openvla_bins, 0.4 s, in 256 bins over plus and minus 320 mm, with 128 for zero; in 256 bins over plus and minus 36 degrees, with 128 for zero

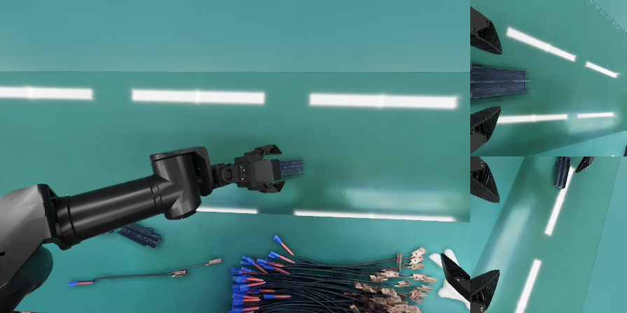R 463 179 468, -16 -48 86, 94 -35 -2, 92. L 139 32 673, 75 -4 66, 10 99 -6, 75. Camera 725, -6 -6 -100

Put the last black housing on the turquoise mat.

128 128 128 128 128 128 255 127 129 133 127 127 128 209
